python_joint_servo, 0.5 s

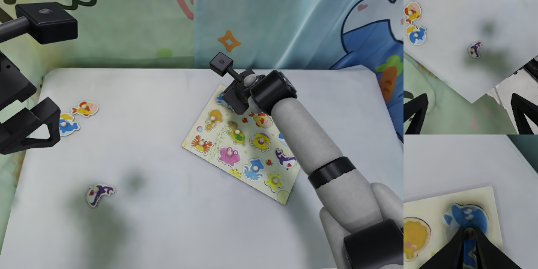R joints -33 24 -31 -75 -1 47 -39, 594 -177 29, 37 25 -90, 73 -68 11, 11. L joints -101 42 -80 -92 82 81 -23, 398 148 316, -2 -3 -100, -69 -72 3, 89. Camera 251 -48 607, 37 -7 -93, -5 -100 6
right.servo_j([-0.573, 0.420, -0.547, -1.305, -0.009, 0.822, -0.677])
right.gripper.move(0.011)
left.servo_j([-1.757, 0.725, -1.396, -1.605, 1.425, 1.415, -0.401])
left.gripper.move(0.089)

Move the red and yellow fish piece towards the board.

right.servo_j([-0.584, 0.456, -0.565, -1.345, 0.003, 0.830, -0.708])
right.gripper.move(0.028)
